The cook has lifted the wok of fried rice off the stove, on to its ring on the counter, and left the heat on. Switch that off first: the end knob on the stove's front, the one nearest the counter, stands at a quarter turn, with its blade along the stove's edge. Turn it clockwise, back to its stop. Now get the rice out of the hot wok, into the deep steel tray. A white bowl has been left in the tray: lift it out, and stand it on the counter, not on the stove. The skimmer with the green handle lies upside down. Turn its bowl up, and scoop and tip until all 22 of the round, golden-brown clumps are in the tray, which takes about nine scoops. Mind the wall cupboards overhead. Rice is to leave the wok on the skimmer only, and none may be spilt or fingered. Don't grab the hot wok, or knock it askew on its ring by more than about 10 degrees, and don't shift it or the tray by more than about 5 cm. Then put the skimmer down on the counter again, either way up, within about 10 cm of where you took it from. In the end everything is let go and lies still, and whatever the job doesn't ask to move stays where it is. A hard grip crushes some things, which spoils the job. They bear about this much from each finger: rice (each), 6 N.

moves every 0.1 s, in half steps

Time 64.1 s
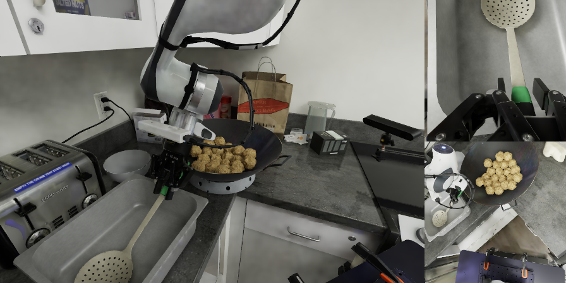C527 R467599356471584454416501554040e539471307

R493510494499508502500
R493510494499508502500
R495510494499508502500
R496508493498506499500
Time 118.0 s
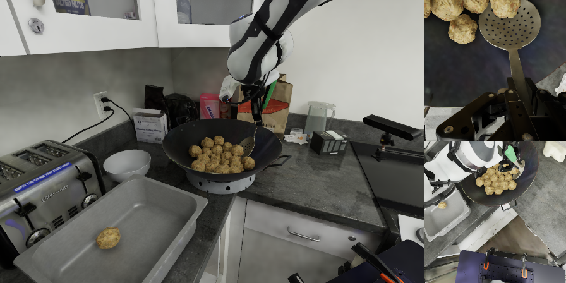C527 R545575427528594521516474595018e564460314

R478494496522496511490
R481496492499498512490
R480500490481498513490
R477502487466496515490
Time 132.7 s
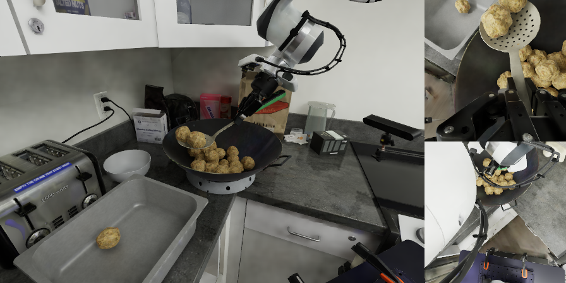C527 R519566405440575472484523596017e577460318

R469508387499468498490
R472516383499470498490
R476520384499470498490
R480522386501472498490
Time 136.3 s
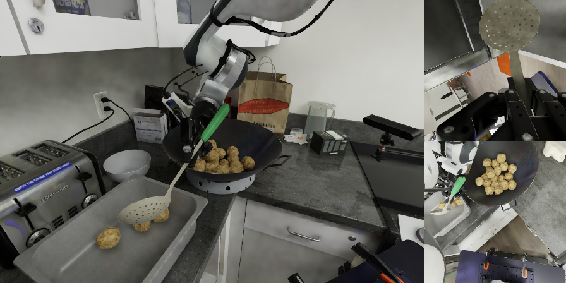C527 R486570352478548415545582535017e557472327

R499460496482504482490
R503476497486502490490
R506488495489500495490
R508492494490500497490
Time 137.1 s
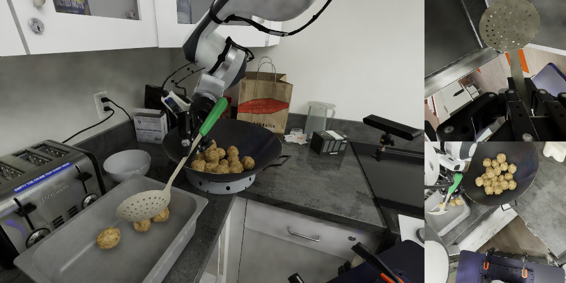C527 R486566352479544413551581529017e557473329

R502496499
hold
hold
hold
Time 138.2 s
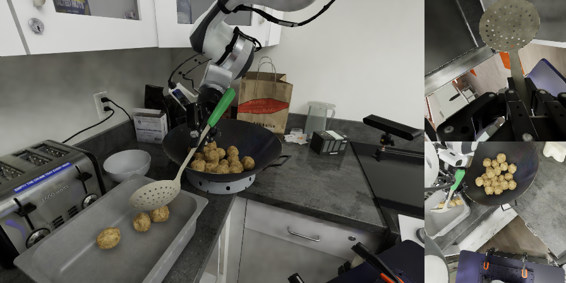C527 R493561358478551417553578533017e561470326

R617396562545506488490
R612398560548504487490
R599418554544500486490
R586440548539500487490
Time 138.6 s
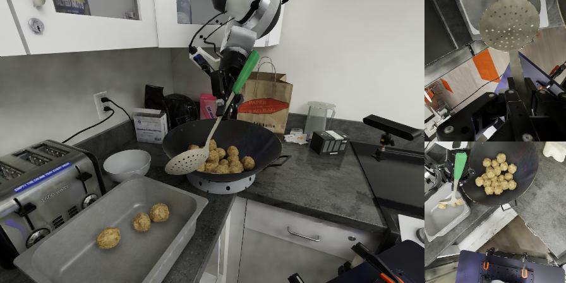C527 R508546369480569430558566548017e569461317

R568464539531498488490
R569494543528498483490
R573514551527498481490
R575524558527498479490
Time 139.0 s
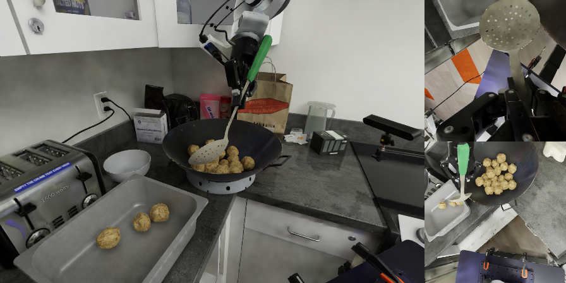C527 R518543375488578438563554556017e571458313

R577530558526498476490
R579534559526498474490
R577536558524498476490
R576536560524500474490
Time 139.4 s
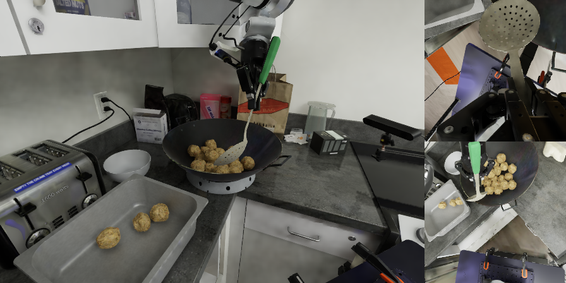C527 R530547383499584446569540561017e572458313

R577536563524502474490
R576536562524502474490
R569538556523502478490
R562538552521502479490
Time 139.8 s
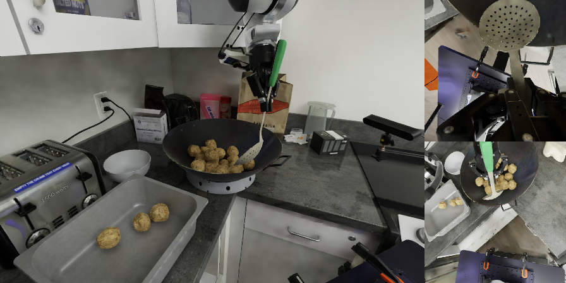C527 R540551391509588454574525562017e572459315

R549546539517502484490
R537552532514500487490
R523558521511498493490
R516564515509498497490e484504499
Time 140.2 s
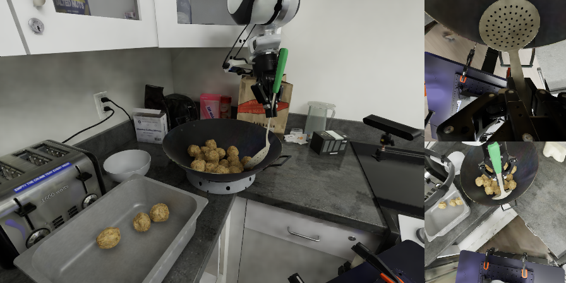C527 R545557395514589457577518561017e571460316

R504556507506498500490e482504499
R493546502503498503490
R477536500502498507490
R471530500501498511490
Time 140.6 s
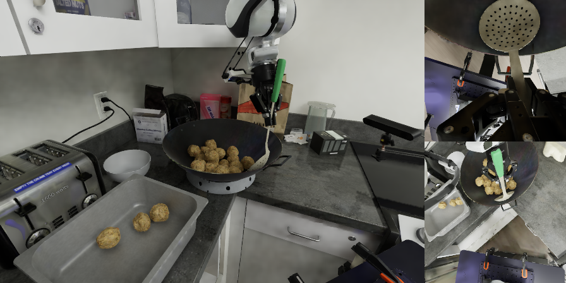C527 R545563395515589457578517561017e569461317

R473528500502500513490
R475528501502500515490
R477530501501500517490
R479530502503500520490
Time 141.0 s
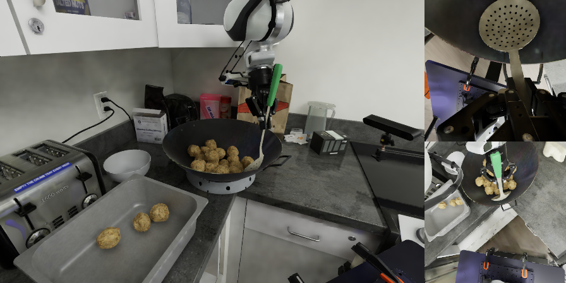C527 R541566394510589455578521559017e568462319

R485524502504498516490
R485526502503498518490
R479528502503500518490
R477530501504500520490e492498493
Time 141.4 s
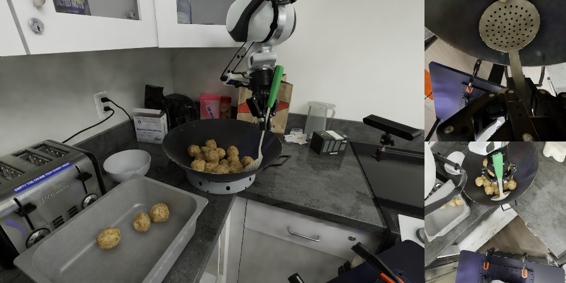C527 R541567394506589454578524557017e568462319

R470534502504500522490e492498493
R466536502505500526490
R462536501506498523490
R460534503506498521490
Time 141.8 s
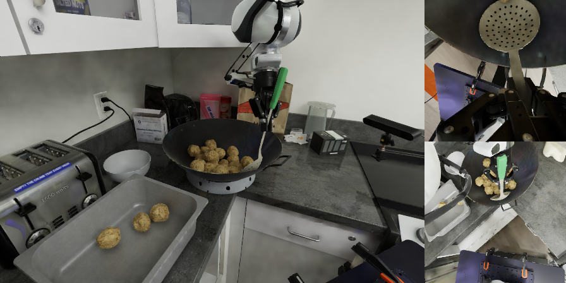C527 R542568394501588453579528555017e568462319

R458532502508496517490
R458530502508496517490
R460528503508496517490
R460528503508496515490
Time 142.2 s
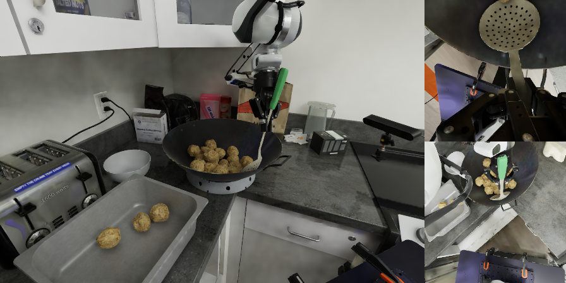C527 R542568394501588453578528555017e568462319

R460528503508496515490
R460528503508496515490
R460528503508496515490
R460528503508496515490
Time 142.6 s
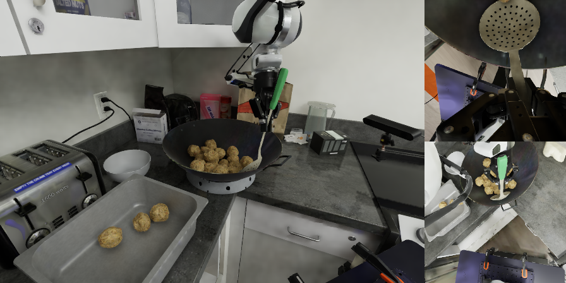C527 R542568394501588453578529555017e568462319

R460528503508496515490
R460528503508496515490
R460528503508496515490
R440508497504506514490
R423488492500516515490
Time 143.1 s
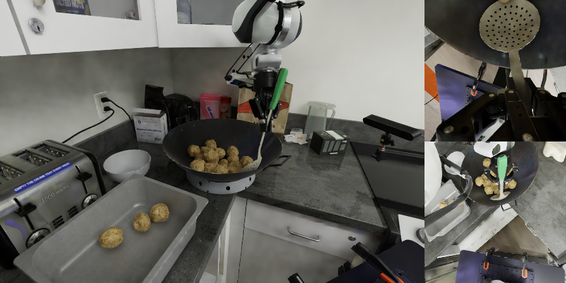C527 R542568394500588453579528554017e568462319

R419492493502518515490
R420498497504512520490
R424504504508508523490
R427510508511504526490
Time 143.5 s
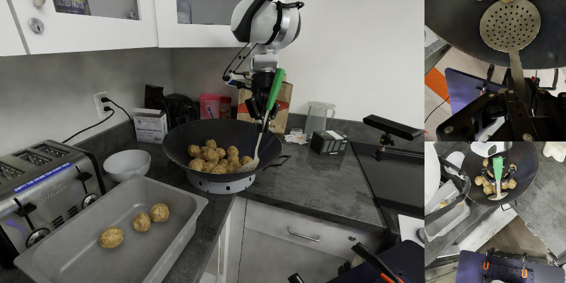C527 R539568392497587451583530548017e568462319

R431514513513504527490
R436514519515504525490
R453512519515500519490
R465506519514500517490
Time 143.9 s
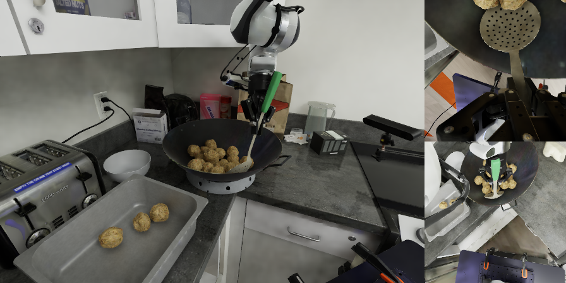C527 R534570392492587452582533546017e568462319

R466504517514500517490
R466502517514500515490
R468502518514500515490e494494486
R468500518513500514490
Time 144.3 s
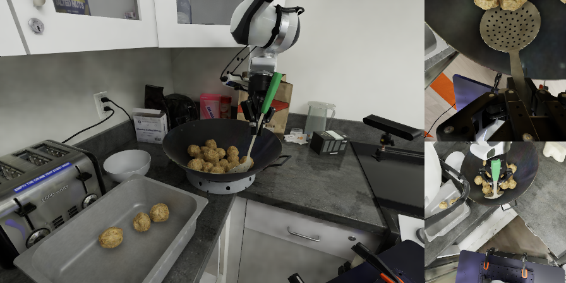C527 R534570392491587452582534546017e568462319

R468500518513498514490
R467500519513498514490
R467500519513498514490
R467500519513498514490
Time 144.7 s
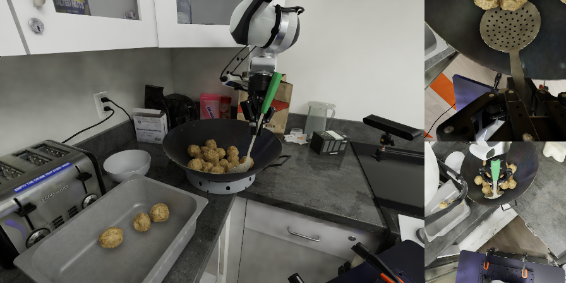C527 R534570392491587452582533546017e567462318

R469500520513498514490
R466504523511500518490
R463508527513500520490
R463508527513500520490
R460510530513500520490
R457512531514500523490
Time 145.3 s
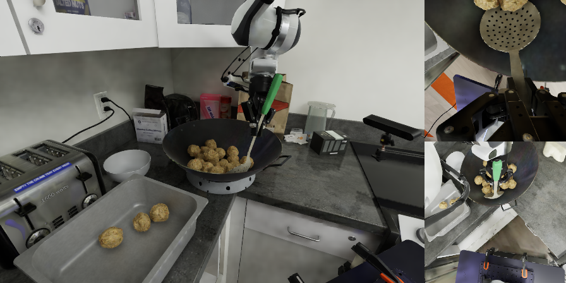C527 R534571392490587452581535546017e567462319

R457510531515500521490
R454514534516502524490
R462514537518502524490
R468510537517502520490
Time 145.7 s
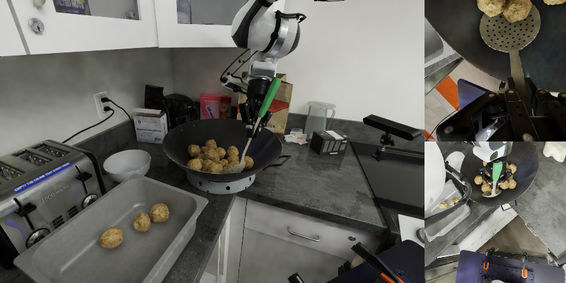C527 R531573393484586452579540546017e566463320

R475512534517504520490
R480512534517504522490
R485512531517502522490
R485514531518504524490
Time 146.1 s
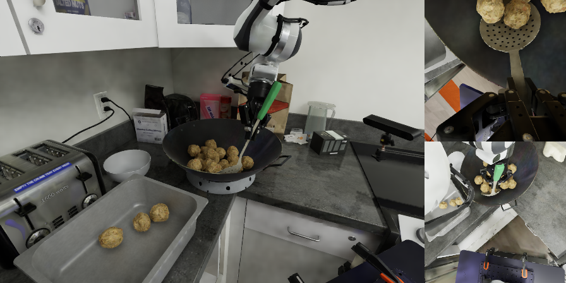C527 R530575393480586453578543546017e566463320

R484514533521504527490
R480516534523506530490
R480510534524506526490
R475510534526506526490
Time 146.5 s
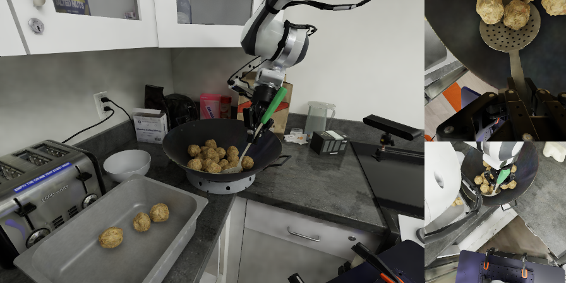C527 R532578393472584454575549545017e568463321

R471512533527506527490
R467514534529508529490
R465514533527508529490
R500500500500500500490
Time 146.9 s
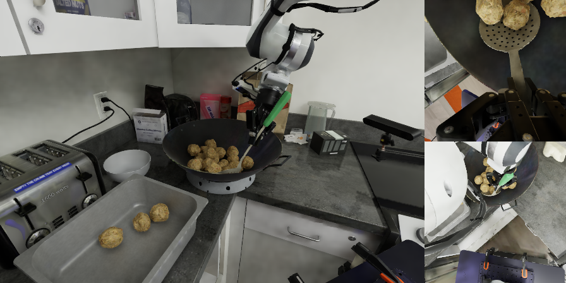C527 R533579393468584455573551545017e569463320

hold
hold
hold
hold
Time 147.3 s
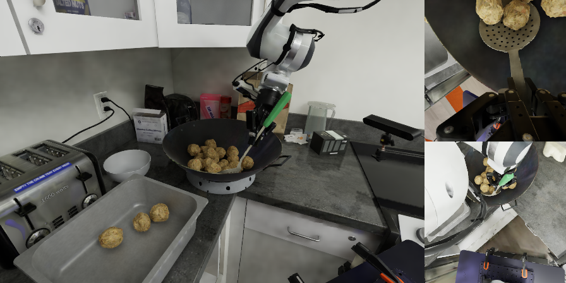C527 R533579393468584456574552544017e569463320

hold
hold
hold
hold
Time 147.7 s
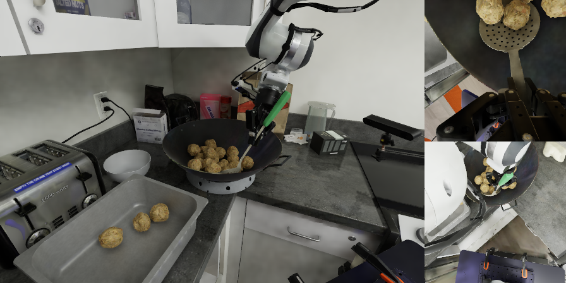C527 R532579393469584455573551545017e569462320

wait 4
R497502503508500502490
R494502507515500505490
R489502507523500507490
R488502507529502509490
R486500506533504510490
R485498510535506510490
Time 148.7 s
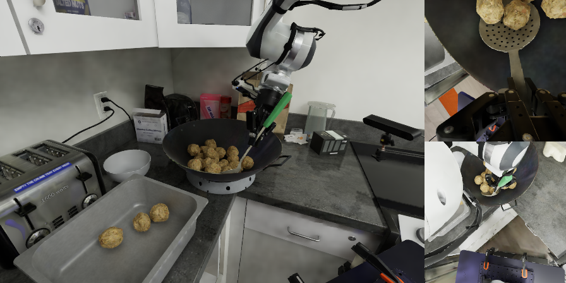C527 R533579392469585459573550547017e570461318

R485498508534508512490
R485498508534510512490
R487500502535516517490
R488500499536522519490
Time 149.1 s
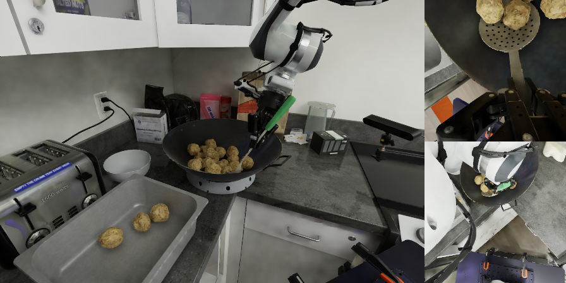C527 R533581390466588467573547550017e573457312

R488500492537526522490
R489498488537528523490
R487492488537524523490
R488486490537520523490
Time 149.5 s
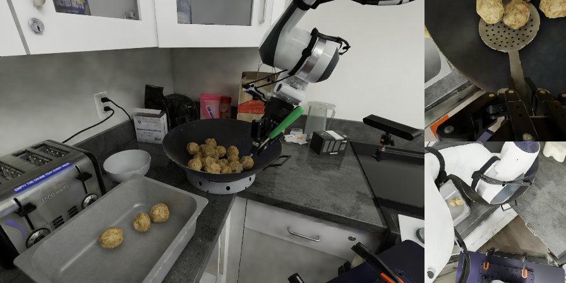C527 R533584386457588479574548547017e577454305

R484474491534514525490
R481462492534510525490
R476444491531506528490
R470430487531502530490
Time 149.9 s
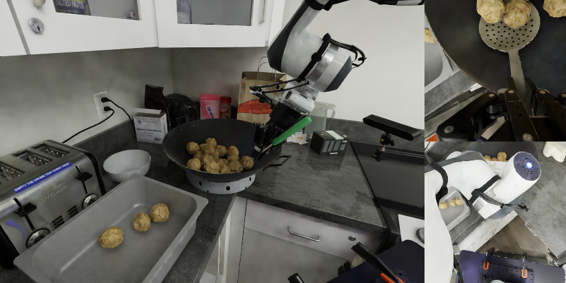C527 R533584382450585486572550549017e581452300

R470414497533498531490
R474408509535496529490
R491422539542498519490
R508450557546500507490
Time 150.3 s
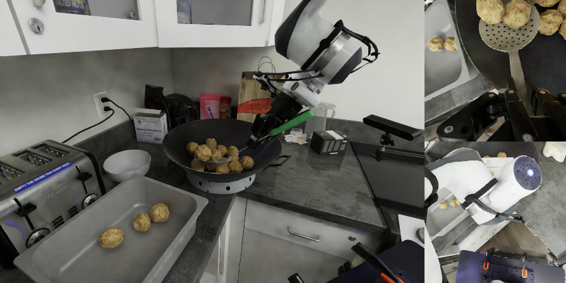C527 R529575383441581493564551557017e585451295

R517474568546502499490
R520488566541502495490
R516494557537502494490
R513496541526504497490
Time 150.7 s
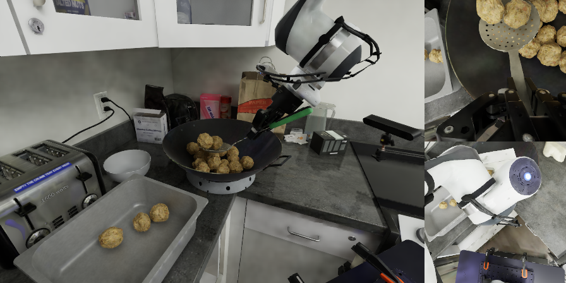C527 R530572393442581509563538567017e586450293

R514500537522504496490
R514500537520504496490
R513500539520504496490
R511498539520504497490
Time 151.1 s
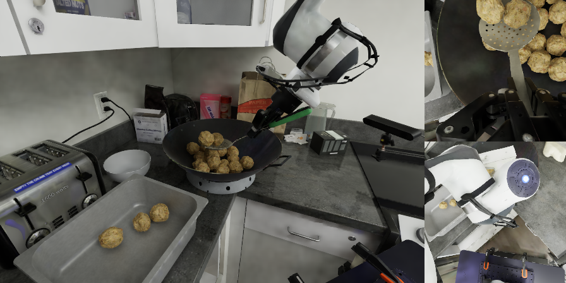C527 R531572396443581514563532570017e585451294

R512498537520504497490
R513498535518504497490
R513498535518506497490
R512498531516506496490
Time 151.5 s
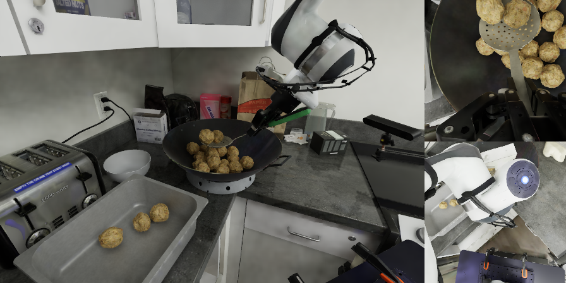C527 R531573400444581518563528573017e584451295

R512498524513506498490
R511498520511506499490
R512496516509506498490
R513496514509506498490
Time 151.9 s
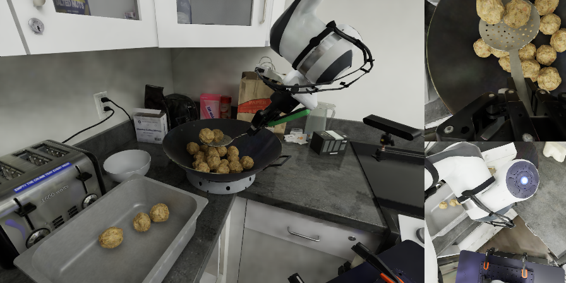C527 R531573401444581519563526573017e583451296

R513496514507506498490
R513496514507506498490
R510496509506506500490
R507498504
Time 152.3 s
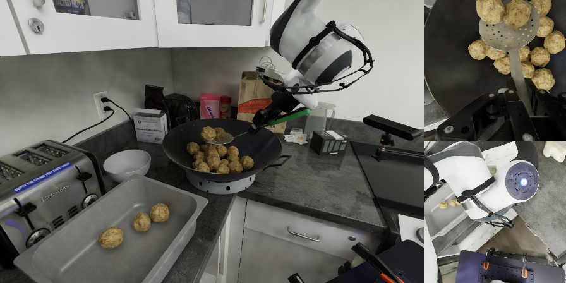C527 R532572403445580523565524572017e583451296

hold
R502502494
R502502492
R500502494
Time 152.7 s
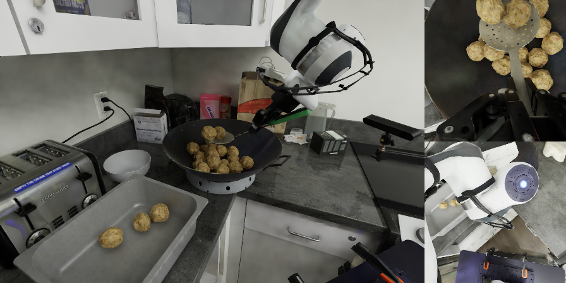C527 R532572403445580524565523572017e583451296

R502500494
R501498496
R501496498
R501496498
R500496500
R500496500
R500496500
R500496500
R501496498
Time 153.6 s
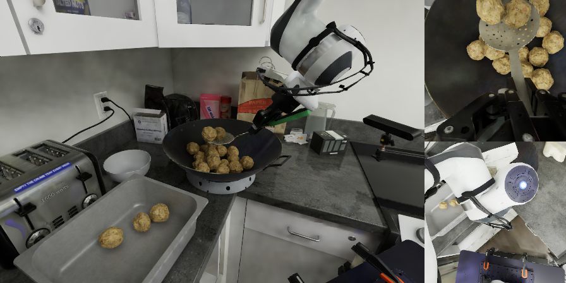C527 R533573403445580524565523572017e583451296

hold
hold
hold
hold
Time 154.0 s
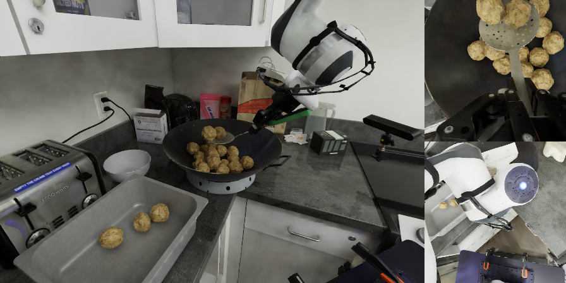C527 R533572402445580524565524572017e583451295

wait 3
R485490494501490504490
R469478487502480509490
R446466478501468511490
R427454470499458512490
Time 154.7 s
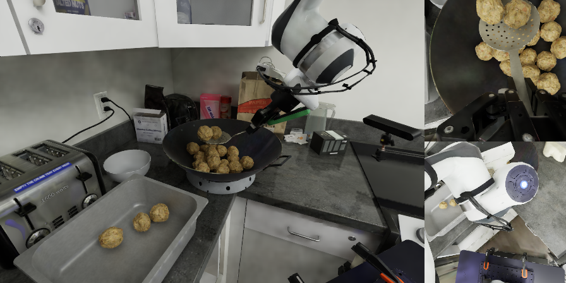C527 R529570400441578520558524578017e584451295

R416454467500452508490
R410458465499450504490
R408472460498448501490
R408482458496448499490
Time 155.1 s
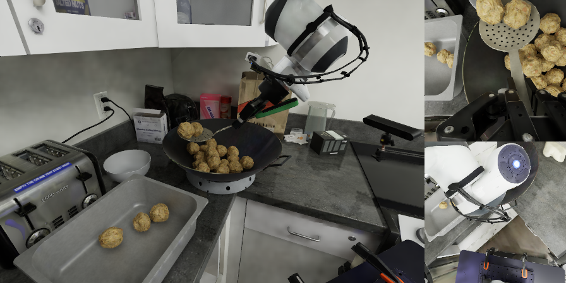C527 R516563394435576506538525589017e584451294

R413496455496448499490
R415510456495450496490
R419522455495452494490
R420532453495452494490
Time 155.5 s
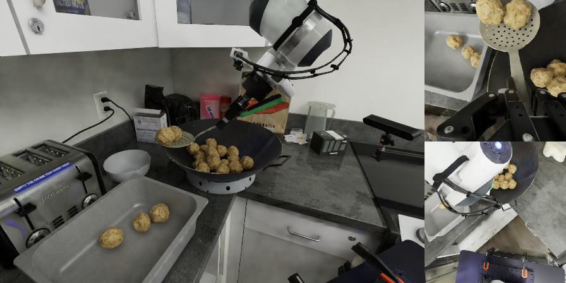C527 R505561387434575494518524595017e582451295

R424538448495454494490
R427542445495454494490
R431542444493456494490
R437544439494458492490
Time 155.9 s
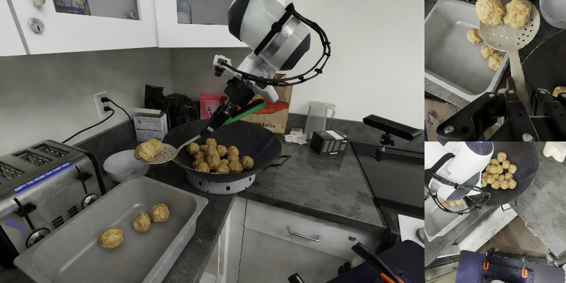C527 R493565377438575479496524597017e576452298

R440546436494460492490
R442546435495460494490
R446544428495462494490
R451544425495462494490
